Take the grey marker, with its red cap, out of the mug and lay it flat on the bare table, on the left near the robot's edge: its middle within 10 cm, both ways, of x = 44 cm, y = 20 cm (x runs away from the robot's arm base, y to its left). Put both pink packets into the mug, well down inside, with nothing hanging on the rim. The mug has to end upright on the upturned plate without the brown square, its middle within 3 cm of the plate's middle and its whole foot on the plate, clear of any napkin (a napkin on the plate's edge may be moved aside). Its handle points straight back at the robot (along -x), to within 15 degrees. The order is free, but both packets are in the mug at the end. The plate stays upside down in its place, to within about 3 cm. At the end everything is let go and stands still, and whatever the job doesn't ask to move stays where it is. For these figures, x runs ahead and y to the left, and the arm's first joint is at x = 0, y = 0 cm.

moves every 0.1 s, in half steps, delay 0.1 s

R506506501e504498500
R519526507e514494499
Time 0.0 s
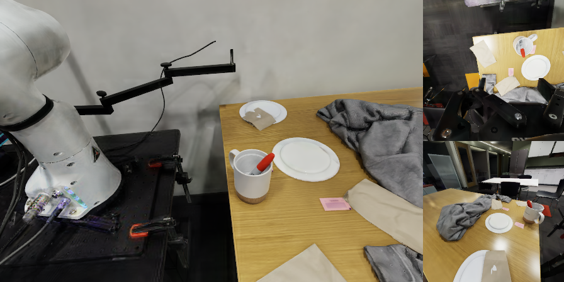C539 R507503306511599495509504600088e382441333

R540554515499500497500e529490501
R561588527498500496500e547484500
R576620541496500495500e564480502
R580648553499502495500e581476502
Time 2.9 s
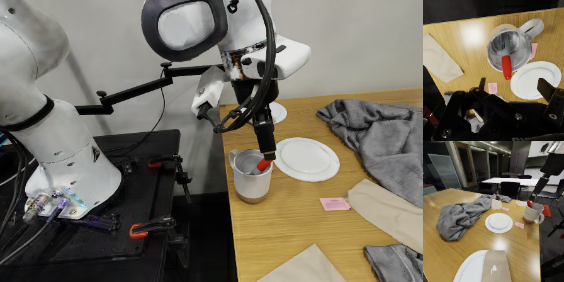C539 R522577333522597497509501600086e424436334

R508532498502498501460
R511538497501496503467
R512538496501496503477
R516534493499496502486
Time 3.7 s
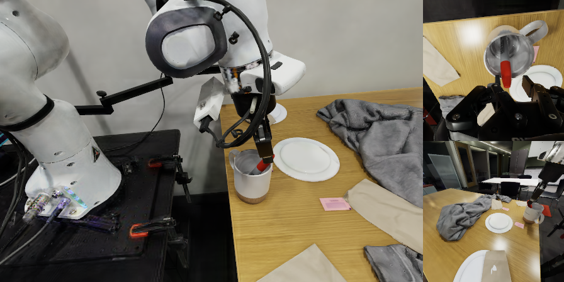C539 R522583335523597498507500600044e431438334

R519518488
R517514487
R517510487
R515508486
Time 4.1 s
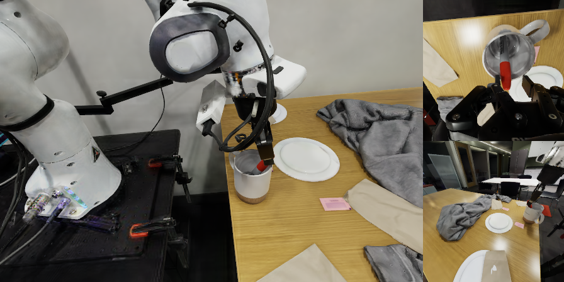C539 R523584335522597498507500600044e433438334

R515508486
R513508487
R510506492
R505504496
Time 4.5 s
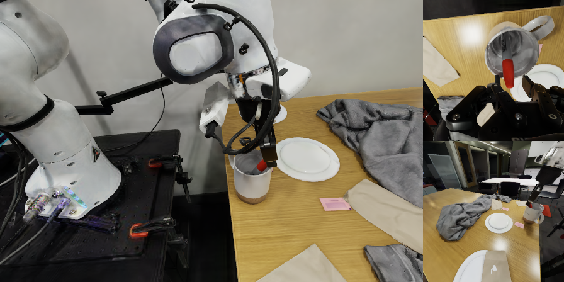C539 R525585333522597498508500600044e434439334

hold
hold
hold
hold
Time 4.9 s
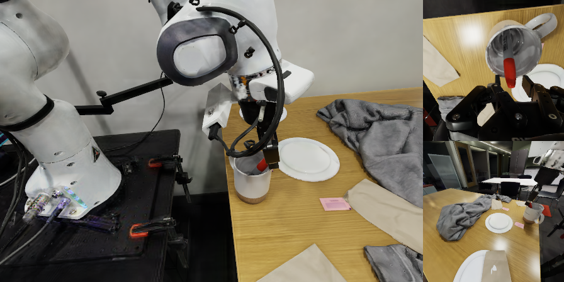C539 R525586333522598498508500600044e436439333

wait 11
R496500500
R496500500
R496502500
R496502500
hold
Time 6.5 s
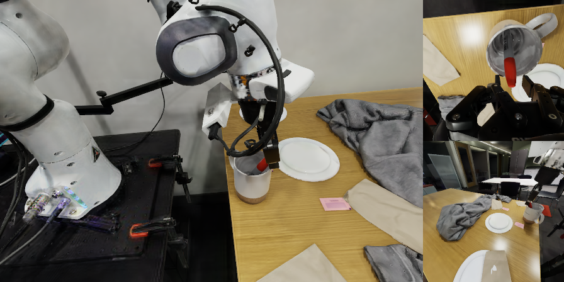C539 R525585333522598498507501600044e435439333

hold
hold
hold
R500500500500500500460
R500500500500500500460
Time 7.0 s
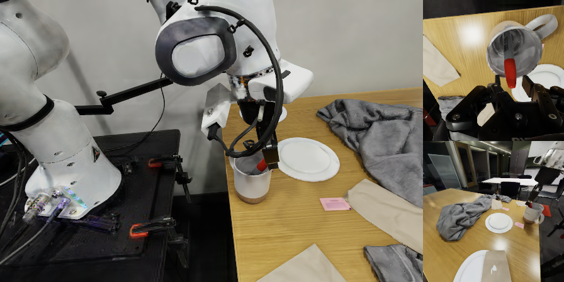C539 R525585333522598498507501600042e435439333

R500500500500500500460
R500500500500500500467
R500500500500500500476
R502500501500500500482
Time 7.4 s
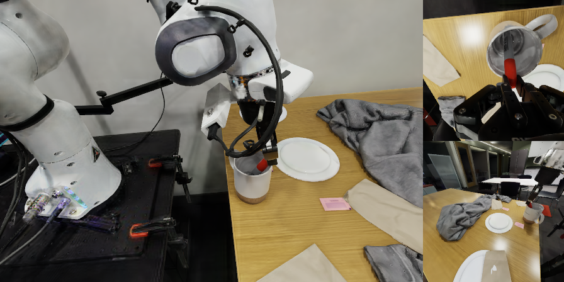C539 R525585333522598498507501600018e434439333

R502500501500500500482
R502500501500500500482
R502500501
R502500501
R500500500
R502500501
R500460500
R500422500
R501388503
R502366504
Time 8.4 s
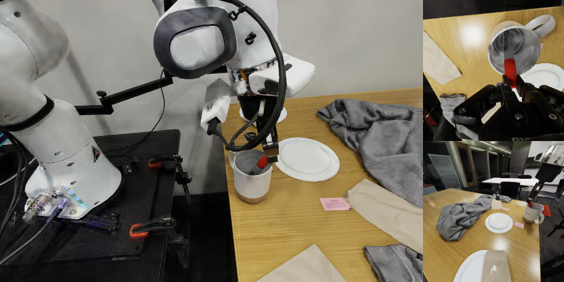C539 R525579332521598497507501600018e428437334

R499358506
R497360510
R503408542506504509490
R509454573511508521490
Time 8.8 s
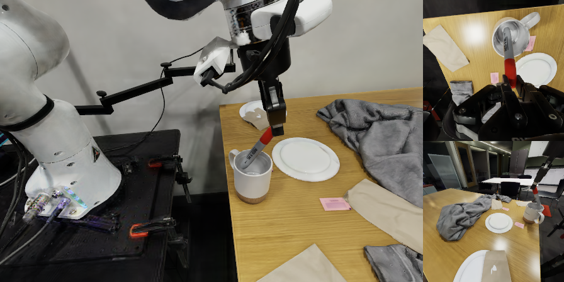C539 R524559332521598496508502600018e413435335

R515492588512510526490
R524528592512512531490
R531552591513514533490
R534566586513516533490
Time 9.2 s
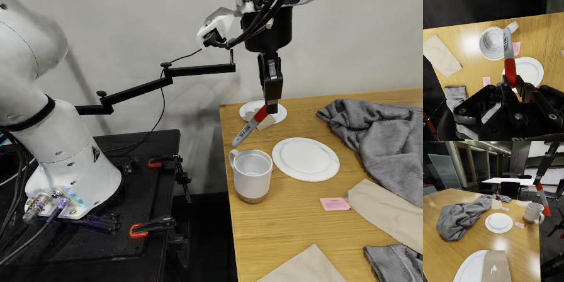C539 R523558343509600500511499599018e414436336

R537576585514518534490
R537580585513518536490
R537578583512518535490
R537580583512518535490
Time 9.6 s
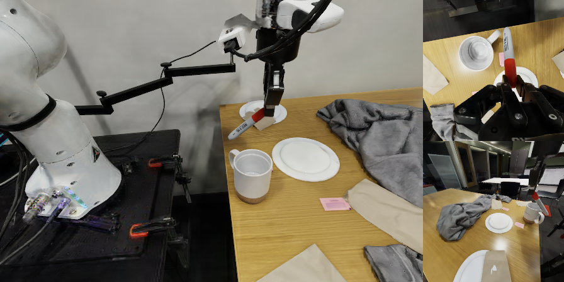C539 R525567353493600505517497599018e429438337

R535584584512518535490
R533582581512518535490
R533586581512518535490
R531588580511518537490
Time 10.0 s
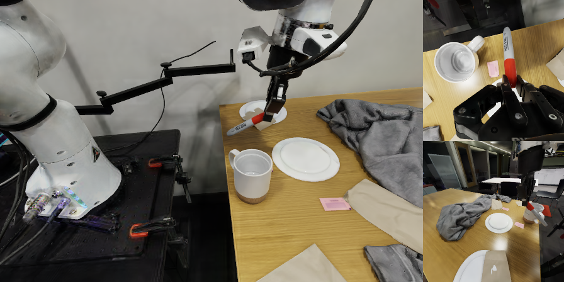C539 R527577362477597510523495597018e445443338

R531586577511518537490
R531590580511518537490
R531594580511520537490
R531592577509520536490
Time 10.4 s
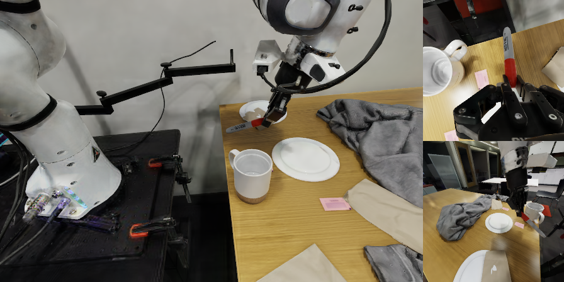C539 R528587371462591516530495595018e460452340

R529596576509518536490
R528596573509518536490
R528592570508518533490
R524574557505516526490
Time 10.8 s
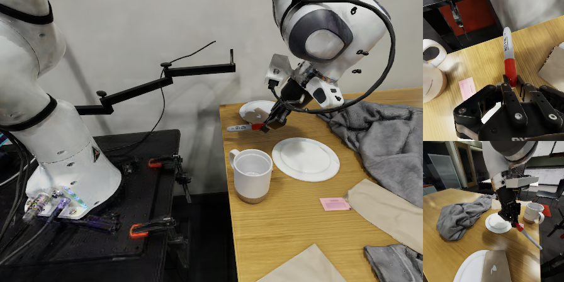C539 R530598379449583523536496593018e473464341

R523566551504514524490
R520558545505514522490
R518552544504514521490
R516550540503512518490
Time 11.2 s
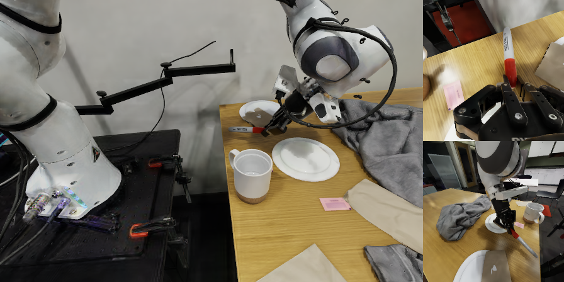C539 R531604383443577527540497592018e481474341

R513548536501512517490
R513544533502510515490
R510540530502510515490
R510538530502510513490
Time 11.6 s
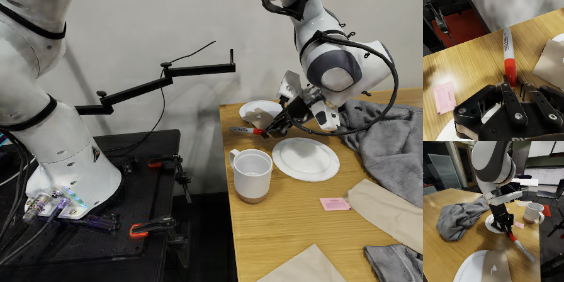C539 R532608386439574529541498591018e484480341

R510534527500510512490
R508532526499510509490
R506530525500508507490
R505528522499508506490
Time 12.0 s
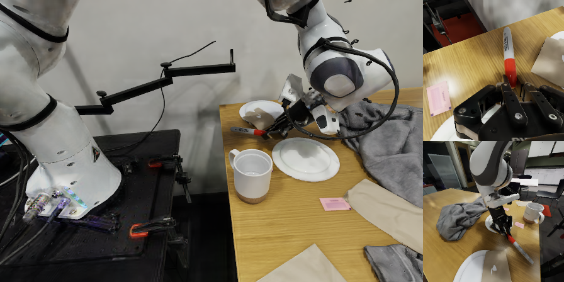C539 R533610387438572530542499591018e486483342

R504524521499508506490
R503522518499508506528
R503522518499508506528
R501522517499508506528
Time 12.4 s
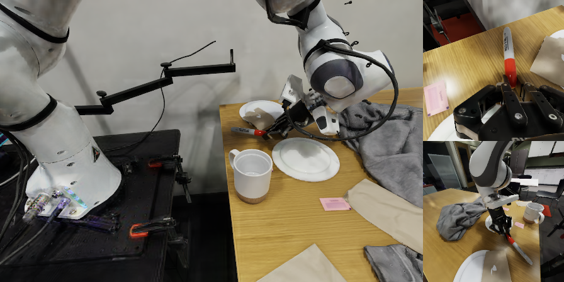C539 R533610387438572530542499591026e486484342

R501522517499508506520
R501520514499506506511
R501516510
R503508507
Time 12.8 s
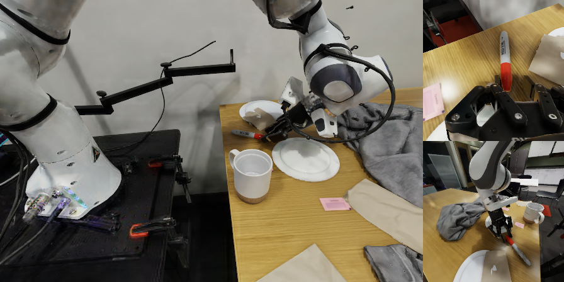C539 R533613389437570532545500589046e487487342

R503502502
hold
R499496497
R498498496
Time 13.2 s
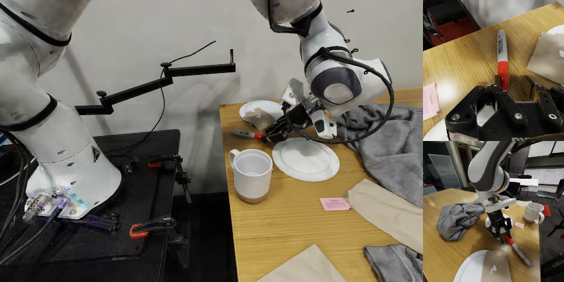C539 R533613390436570532546500589046e488488342

R498498496
R498498496
R498498496
R498498496
R498498496
R498498496
R497498498
R497498498
R497498498
R497498498
R497496498
R497496498
R497498498
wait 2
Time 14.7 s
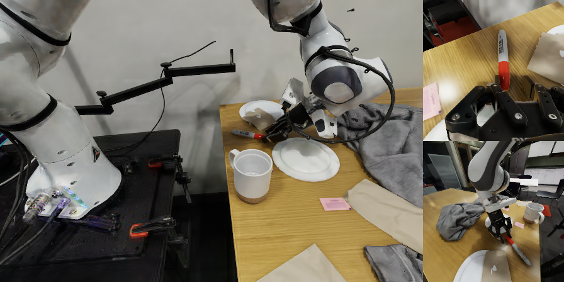C539 R533613389436570532546501589046e488488342

hold
hold
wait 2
R502466501
R502430501
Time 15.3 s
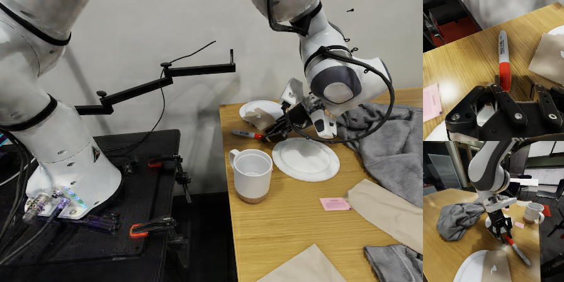C539 R533613389436570532546501589046e487486342

R496426472500490496500
R487434443500480493500
R481458430499478495500
R476484413497472493500
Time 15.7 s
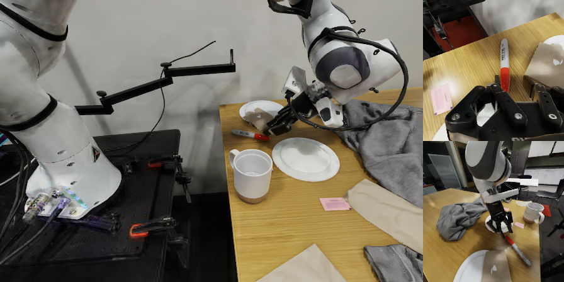C539 R533603385437572528540499592046e484480342

R473502405497470493500
R477508411497472493500
R478516412497470493500
R483522415496470491500
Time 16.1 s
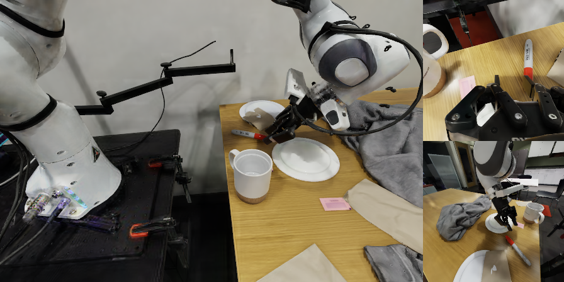C539 R529603372435574519528499596046e482476340

R486524422496472491500
R494522445498480492500
R496524456498482492500
R499528462499482490500
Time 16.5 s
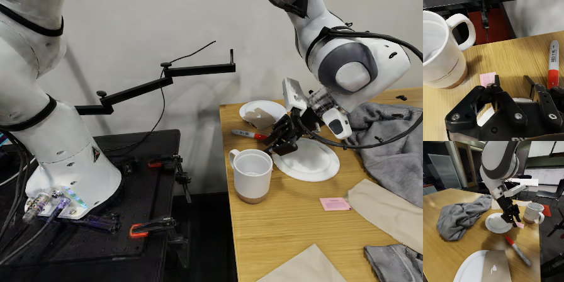C539 R527605363435575512518500598046e482475339

R502530466499482490500
R502528469498484492500
R503524472498486492500
R506522475500488493500
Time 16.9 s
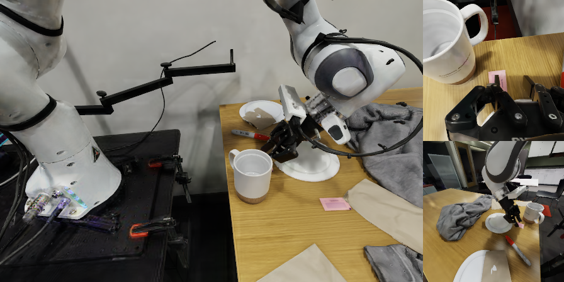C539 R526608359436576507511500599046e482475339

R506522478500490493500
R506522478500490493500
R506522478499490495500
R509520482499490495500
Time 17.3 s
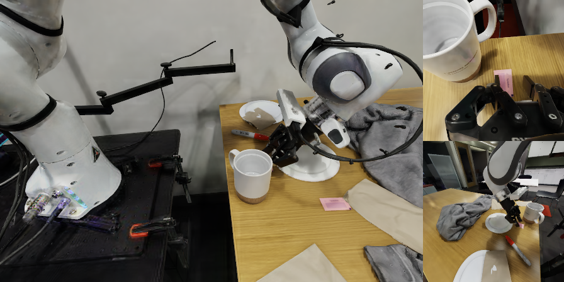C539 R525610356436577506508500600046e482475338

R510516487499492495500
R511514490499494495500
R511514493499494495500
R511514493499494495500
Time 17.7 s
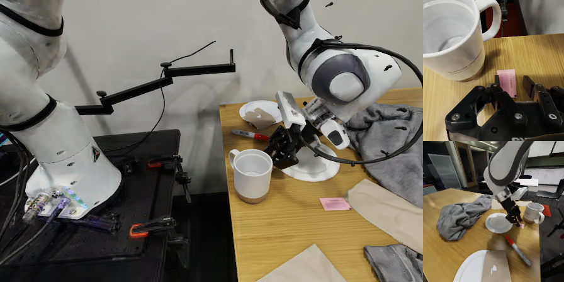C539 R525611356437577505507500600046e482475338

R510512495499494495500
R508510498
R504508500
R502506504
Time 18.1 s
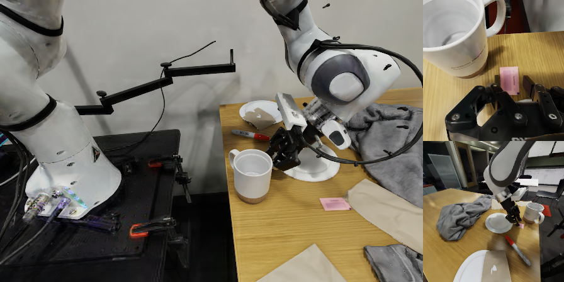C539 R526612354438579502504501600046e482475338

R502504504
R501504503
hold
hold
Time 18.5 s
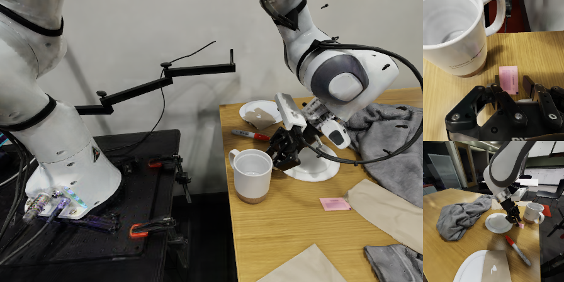C539 R526612355438579502504500600046e482475338

hold
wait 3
R504506500
R504512500
R507516500
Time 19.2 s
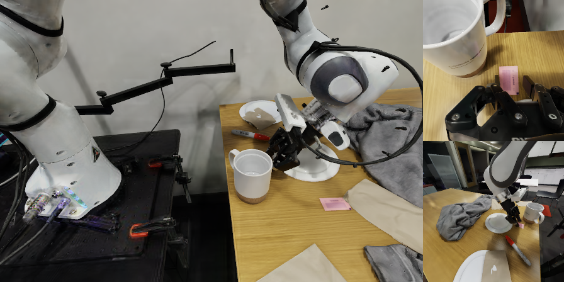C539 R526613355438579503504500600046e482476338

R507520500
R508522498
R510522499
R500500500
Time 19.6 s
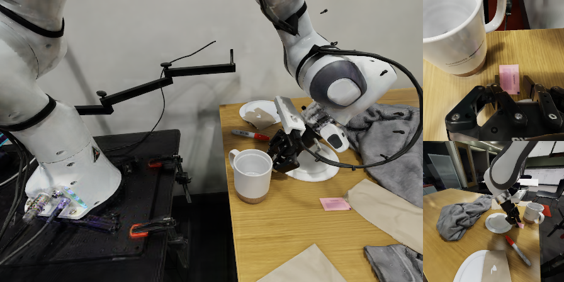C539 R526614355438579503504500600046e483476338

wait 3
R500500500500500500488
R500500500500500500488
R500500500500500500490
hold
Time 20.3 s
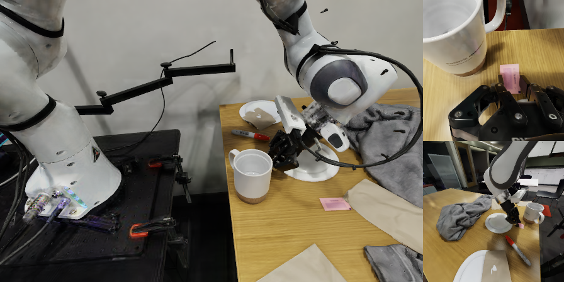C539 R526614355439579503504500600034e482476338

hold
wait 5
R500454500497506486500
R502406501494512471500
R498358499493518458500
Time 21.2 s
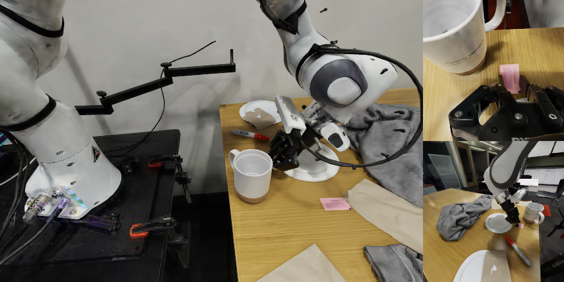C539 R528613355442582503506500600034e479472338

R486318496491520453500
R473350498494516464500
R458352489494518464500
R453358481493522461500
